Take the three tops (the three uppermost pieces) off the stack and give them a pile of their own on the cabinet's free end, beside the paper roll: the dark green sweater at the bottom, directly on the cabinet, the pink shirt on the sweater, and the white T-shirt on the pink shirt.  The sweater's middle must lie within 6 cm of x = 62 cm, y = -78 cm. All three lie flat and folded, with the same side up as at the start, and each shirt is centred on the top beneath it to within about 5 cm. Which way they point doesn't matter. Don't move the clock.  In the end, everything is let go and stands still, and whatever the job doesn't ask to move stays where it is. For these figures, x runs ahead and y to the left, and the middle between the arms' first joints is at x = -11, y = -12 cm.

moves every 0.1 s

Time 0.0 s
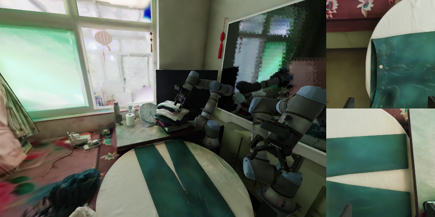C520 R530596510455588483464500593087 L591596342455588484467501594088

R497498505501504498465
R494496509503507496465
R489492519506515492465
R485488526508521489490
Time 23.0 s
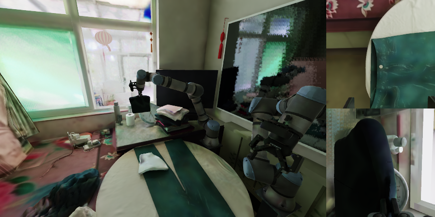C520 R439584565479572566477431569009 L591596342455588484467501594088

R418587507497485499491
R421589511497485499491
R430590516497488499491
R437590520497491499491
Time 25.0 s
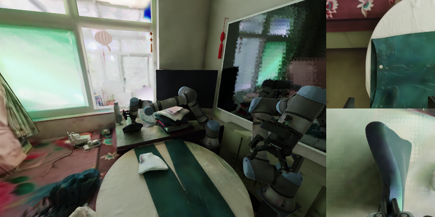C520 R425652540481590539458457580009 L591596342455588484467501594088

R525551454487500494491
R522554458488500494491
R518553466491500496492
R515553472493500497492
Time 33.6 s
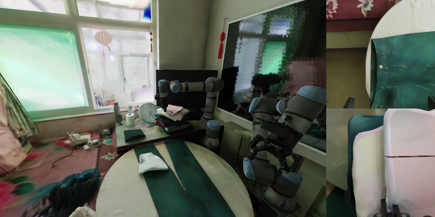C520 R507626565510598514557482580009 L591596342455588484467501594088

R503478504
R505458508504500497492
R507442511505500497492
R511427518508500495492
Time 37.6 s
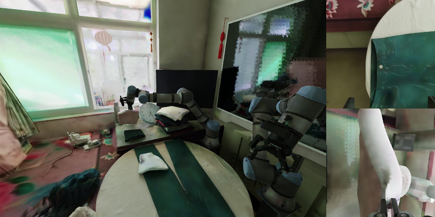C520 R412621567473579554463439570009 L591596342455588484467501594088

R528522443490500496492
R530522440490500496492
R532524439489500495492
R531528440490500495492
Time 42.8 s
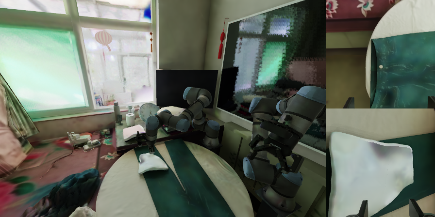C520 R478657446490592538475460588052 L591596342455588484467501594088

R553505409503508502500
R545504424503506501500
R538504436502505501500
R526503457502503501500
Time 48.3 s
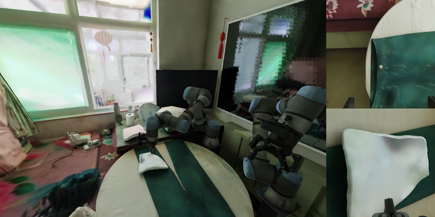C520 R479657447494594534480465592000 L591596342455588484467501594088

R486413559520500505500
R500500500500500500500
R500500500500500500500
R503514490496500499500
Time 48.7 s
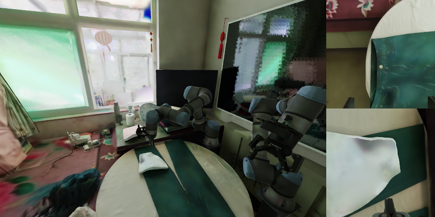C520 R477648453492591541481458589000 L591596342455588484467501594088

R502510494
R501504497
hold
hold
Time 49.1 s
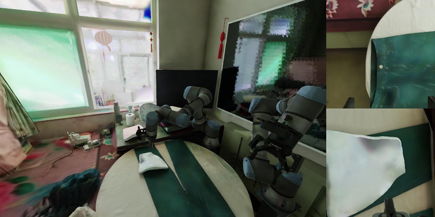C520 R478650452492591540480459589000 L591596342455588484467501594088

hold
hold
R506502489500500500540
R511505478501499501540
R521511457501499501540
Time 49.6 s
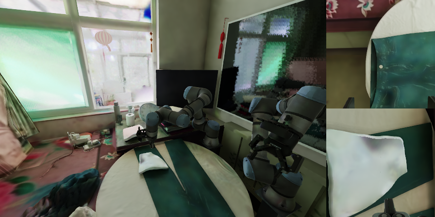C520 R479650450492591540480459589006 L591596342455588484467501594088

R530516440501499501540
R536519427501499501540
R540521419501499501525
R536519427501499501512
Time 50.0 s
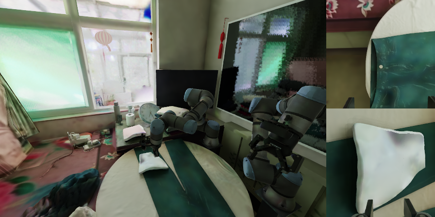C520 R487655434491591541480458589044 L591596342455588484467501594088

R532517436500499501512
R522511456
R514507472
R508503485
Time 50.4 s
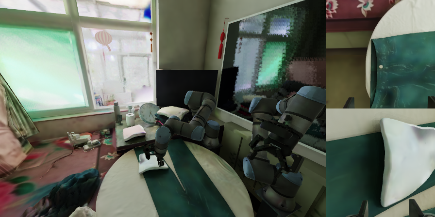C520 R493658422490591541479458588052 L591596342455588484467501594088

R504501492
R502500496
R500499498
hold
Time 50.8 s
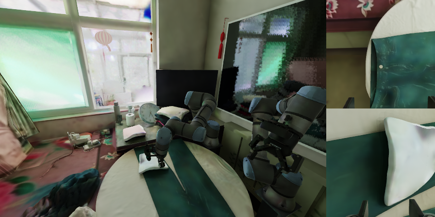C520 R493658420490591541479458588052 L591596342455588484467501594088

hold
hold
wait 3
R496508507498499499500
R492516512495499498500
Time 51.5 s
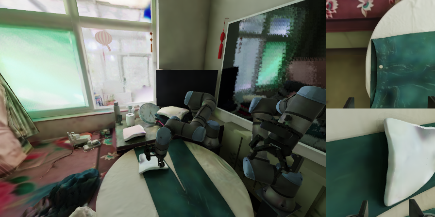C520 R493659421490591540479459589052 L591596342455588484467501594088

R485531521490499497500
R478541529486499496500
R474551535482500495500
R471557539480500495500
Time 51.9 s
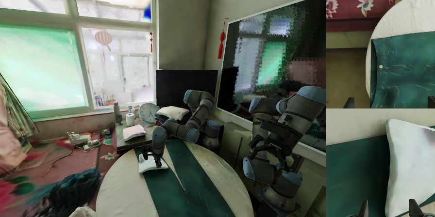C520 R488668427493595531477468592052 L591596342455588484467501594088

R475557535483500496500
R479555531487500497500
R486549522491499498500
R492543515495499499500
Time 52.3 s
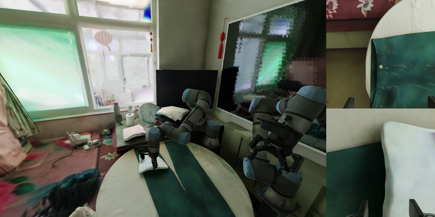C520 R483681435496598519477481595052 L591596342455588484467501594088

R496536509
R499529505
R500520502499500500460
R501513501500500500460
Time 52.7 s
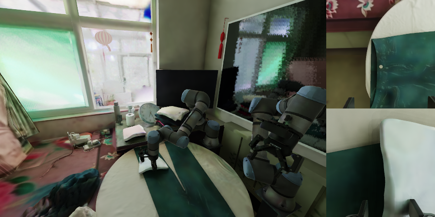C520 R482688436496598517476482595052 L591596342455588484467501594088

R501507501500500500460
R501504500
R501503500500500500460
R501502500500500500475
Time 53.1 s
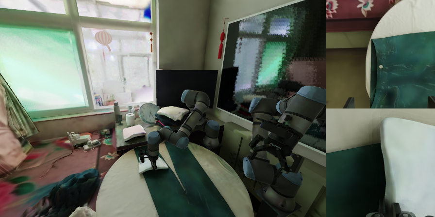C520 R482689436496598517476482595012 L591596342455588484467501594088

R501502500500500500488
R501501500500500499488
R500501500500500499491
R500500500500500499492
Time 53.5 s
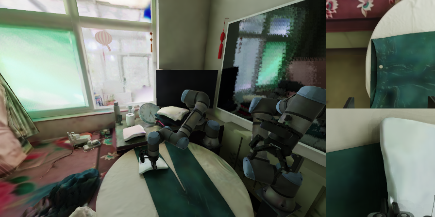C520 R482690436496598517476482595009 L591596342455588484467501594088

R500499500500500500492
hold
hold
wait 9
R500490502501500500492
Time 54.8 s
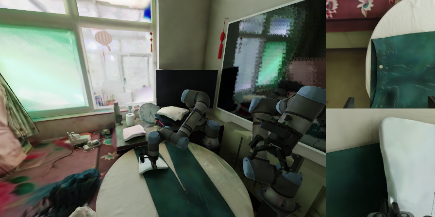C520 R482689436496598517476482595009 L591596342455588484467501594088

R499480504502501500492
R498460509504501500492
R496443512505501501492
R494427519508501502492
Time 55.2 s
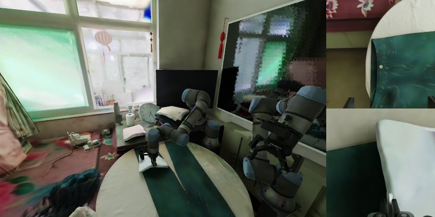C520 R482682438496598520477480595009 L591596342455588484467501594088

R493416525510501503492
R491411534513500504492
R489409541515500504492
R487411551517500505492
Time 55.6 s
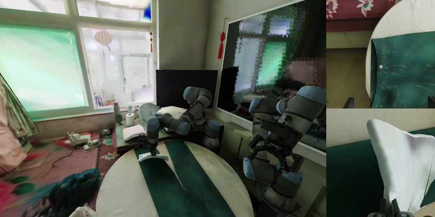C520 R480661445493595530477469593009 L591596342455588484467501594088

R485414558519500505492
R485415560520500505492
R485416559520500505492
R486419551517500504492
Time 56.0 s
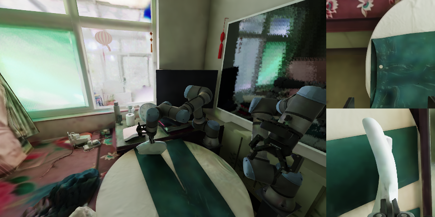C520 R477641459490589545479454586009 L591596342455588484467501594088

R487422543514500504492
R480427544511499503492
R473432549510498503492
R460438561508495503492
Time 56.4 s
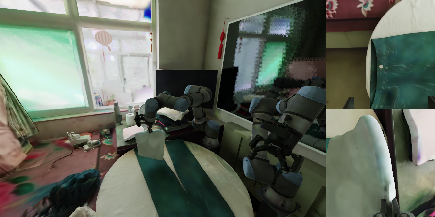C520 R472623470487583554480445581009 L591596342455588484467501594088

R449444571508493503492
R440452579507491502492
R434457585506490502492
R432463589506489502492
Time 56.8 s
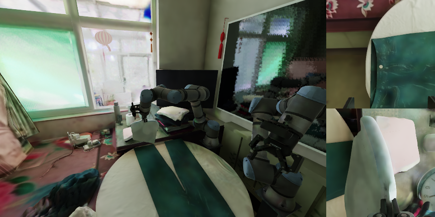C520 R459611488481580557475440576009 L591596342455588484467501594088

R431467592505489502492
R432473595505490501492
R432477597504492501492
R434483600503494501492
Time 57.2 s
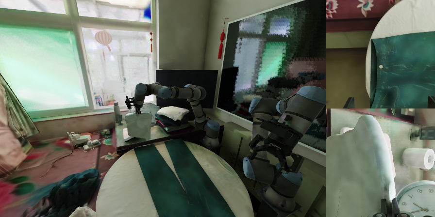C520 R443604510475577558470437571009 L591596342455588484467501594088

R436488602502495500492
R438493604501496500492
R440497605501497500492
R441500605500497500492
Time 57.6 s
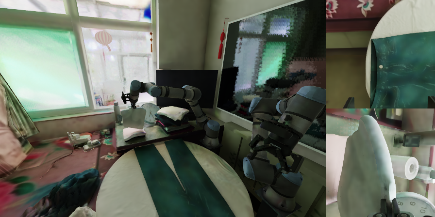C520 R429602531473577558467436570009 L591596342455588484467501594088

R442502605
R447503597500497500492
R451503590
R460504575
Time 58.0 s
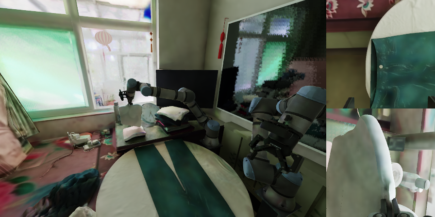C520 R415602557472577557466436569009 L591596342455588484467501594088

R467505562500498500492
R481509537498498499492
R492512515496499498492
R506517489494499497492
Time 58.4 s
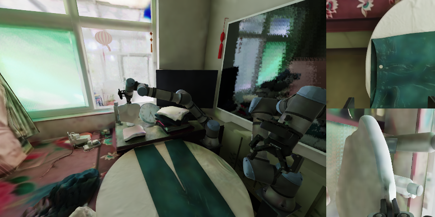C520 R409604568471578556464437569009 L591596342455588484467501594088

R516520469493500496492
R525524453492500495492
R532525441490500495492
R535529435490500494492
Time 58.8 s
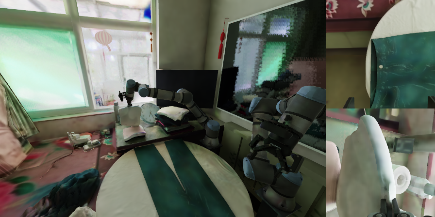C520 R414609558474582551462443573009 L591596342455588484467501594088

R537533433489500494492
R536539434489500494492
R535544435490500495492
R533550438489500495492
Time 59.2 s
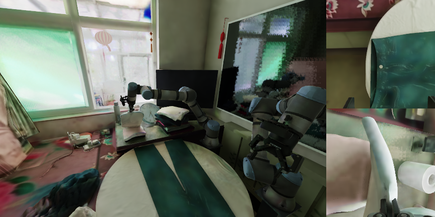C520 R423618542478588543460452578009 L591596342455588484467501594088

R532555441489500494492
R530560446489500494492
R528564450489500494492
R524566456490500494492
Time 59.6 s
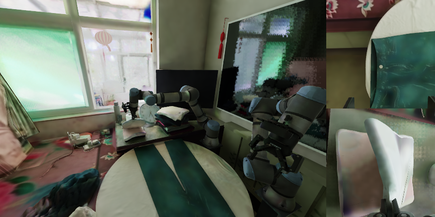C520 R429630530482592536458460581009 L591596342455588484467501594088

R521567461490500495492
R517563469493500496492
R514558475495500498492
R511554481497500499492
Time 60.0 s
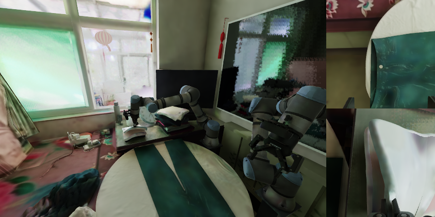C520 R434648520486595529456468584009 L591596342455588484467501594088

R509552485
R507547489
R505543491
R504532494500500499520
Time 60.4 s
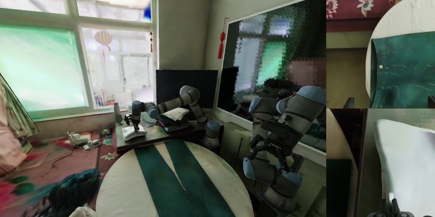C520 R436658517486595527456469584009 L591596342455588484467501594088

R502522496500500499520
R501513498500500499520
R501508499500500499520
R500505500500500500513
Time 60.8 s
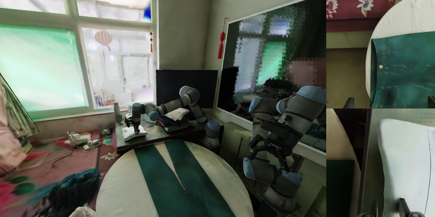C520 R436662516486595527456469584029 L591596342455588484467501594088

R500504500
R500503500
hold
hold
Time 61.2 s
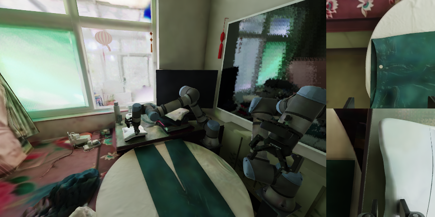C520 R436663516486595527456469584029 L591596342455588484467501594088

hold
hold
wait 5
R502488496500500500523
R504478492500500500523
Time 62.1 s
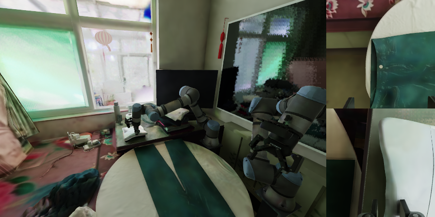C520 R436663516486595528456469584029 L591596342455588484467501594088

R510458486501500500523
R516440481502500501523
R526429479505500503512
R533422478508500505500
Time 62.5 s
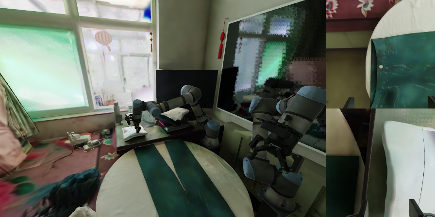C520 R440651512486594530456467584052 L591596342455588484467501594088

R534429481509500505500
R532438483509500505500
R524457489507500504500
R516473493505500503500
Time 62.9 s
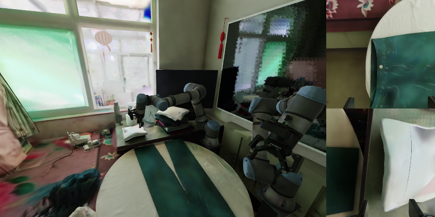C520 R447636508482591536458460581052 L591596342455588484467501594088

R509485497503500502500
R505492499
R502496500
R501498500
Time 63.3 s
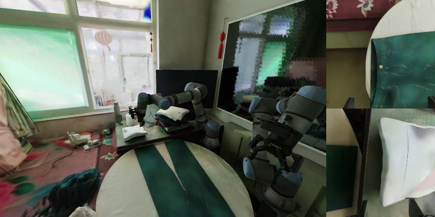C520 R449633507481590538458457580052 L591596342455588484467501594088

hold
hold
hold
hold
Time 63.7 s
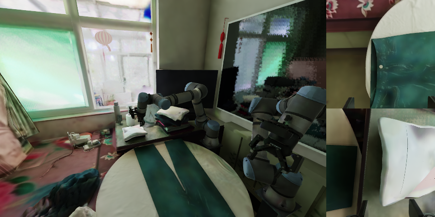C520 R449633507481590538458457580052 L591596342455588484467501594088

hold
hold
hold
hold
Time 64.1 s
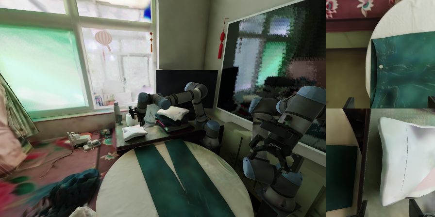C520 R449633507481590538458457580052 L591596342455588484467501594088

hold
hold
hold
hold
